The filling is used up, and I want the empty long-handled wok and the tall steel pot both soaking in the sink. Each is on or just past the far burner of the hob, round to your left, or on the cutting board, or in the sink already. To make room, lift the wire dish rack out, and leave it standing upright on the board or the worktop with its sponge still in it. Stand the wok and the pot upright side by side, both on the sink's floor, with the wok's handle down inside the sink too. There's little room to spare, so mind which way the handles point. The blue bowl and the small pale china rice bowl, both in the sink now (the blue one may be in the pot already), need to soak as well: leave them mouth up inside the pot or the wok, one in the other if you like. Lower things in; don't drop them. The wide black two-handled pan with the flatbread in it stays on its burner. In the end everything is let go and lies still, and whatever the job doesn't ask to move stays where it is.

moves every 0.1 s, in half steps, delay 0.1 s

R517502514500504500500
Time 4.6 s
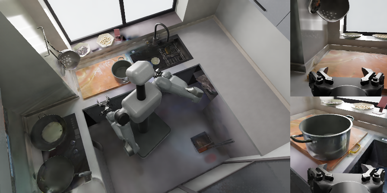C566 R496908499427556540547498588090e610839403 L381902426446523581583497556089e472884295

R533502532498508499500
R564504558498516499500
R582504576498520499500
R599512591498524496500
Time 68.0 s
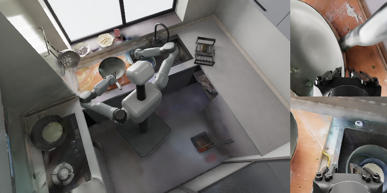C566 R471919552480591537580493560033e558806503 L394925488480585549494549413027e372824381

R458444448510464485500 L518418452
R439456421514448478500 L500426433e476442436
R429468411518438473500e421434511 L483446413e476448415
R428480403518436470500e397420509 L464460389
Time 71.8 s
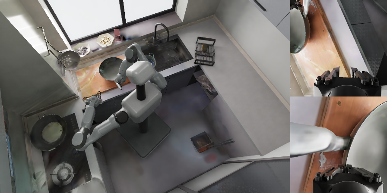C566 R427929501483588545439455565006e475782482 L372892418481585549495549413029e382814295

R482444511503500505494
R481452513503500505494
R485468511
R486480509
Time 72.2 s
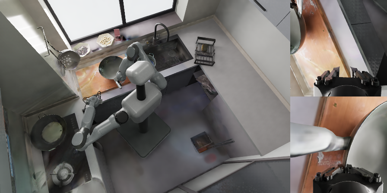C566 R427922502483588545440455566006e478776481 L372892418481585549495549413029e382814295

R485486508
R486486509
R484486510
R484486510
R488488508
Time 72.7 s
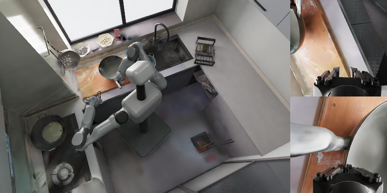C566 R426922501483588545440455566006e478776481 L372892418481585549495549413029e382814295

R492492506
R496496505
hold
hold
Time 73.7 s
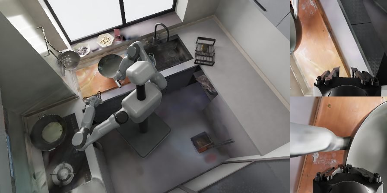C566 R425918503482587546441453565006e480773480 L372892418481585549495549413029e382814295

R569496518498520499494e520482501
R585500524498524499494e523484504
R609504533501530498494
R619508534500536500494
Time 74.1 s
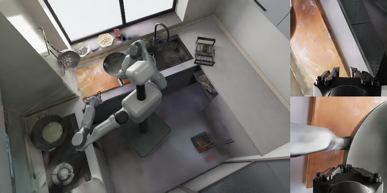C566 R442917508490586549454452575006e486771483 L372892418481585549495549413029e382814295

R633514533498540499494
R636516536498540499494
R636516539498538499494
R634516537497538497494e542496518
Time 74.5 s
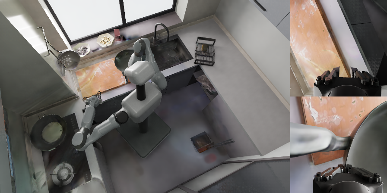C566 R464919514502587550473452584006e494770487 L372892418481585549495549413029e382814295

R637518540497538497494e539496516
R635520543500534497494
R634524547500532497494
R634528547498532499494
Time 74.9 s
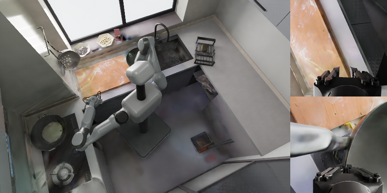C566 R490922522514587548494453588006e503771492 L372892418481585549495549413029e382814295

R630530555498530499494
R627530558498526499494
R625532561500524500494e587530531
R623534562500522500494e596538530
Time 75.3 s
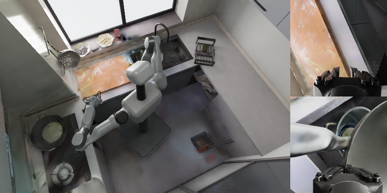C566 R514927534522587544510453588006e517774497 L372892418481585549495549413029e382814295

R621540562498520499494
R619542564498518499494
R617544570500514497494e581548517
R618544571500514497494e588556515
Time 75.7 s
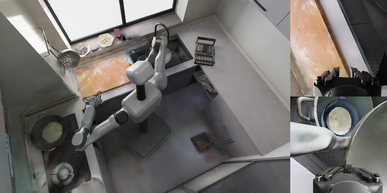C566 R535934548526587541520453586006e532781501 L372892418481585549495549413029e382814295

R617548567498516499494
R617548567498512499494
R613550571500510497494e563566507
R611556570500512497494e567578505
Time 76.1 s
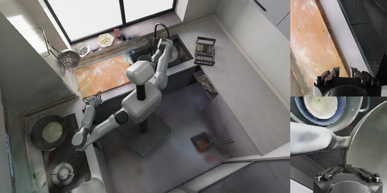C566 R556943562530587539526454585006e544792504 L372892418481585549495549413029e382814295

R590574552500512500494
R574586537500508500494
R545600518e487598515
R533608505e473606513
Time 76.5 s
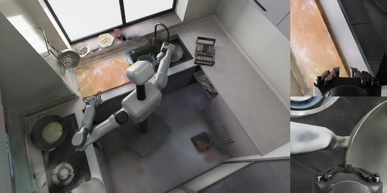C566 R570957574531587538531453582006e550809506 L372892418481585549495549413029e382814295

R521606491
R513598488497500495494
R507576492
R504562493
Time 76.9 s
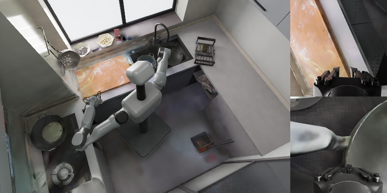C566 R573976575532587537532453582006e544826508 L372892418481585549495549413029e382814295

R508544494
R509534492
R508518494
R507508495
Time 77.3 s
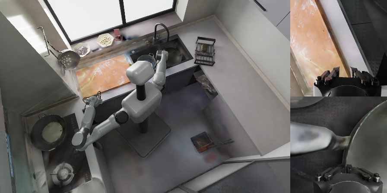C566 R573983574532587537531453583006e540834507 L372892418481585549495549413029e382814295

R507504495500500500514
R507504495500500500508
R508506491497502500505
R507510485
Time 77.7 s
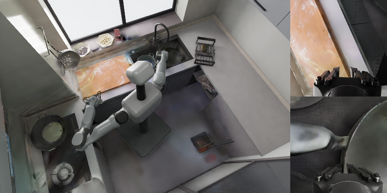C566 R573983576532586539531452582015e540835507 L372892418481585549495549413029e382814295

R507508485
R505506485
R502506491
R501502496
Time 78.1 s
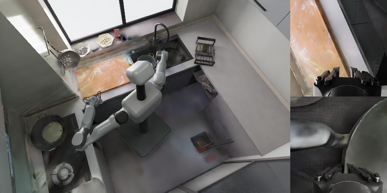C566 R573984574532587537531453582015e540835507 L372892418481585549495549413029e382814295

hold
hold
hold
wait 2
R494484492500500500515
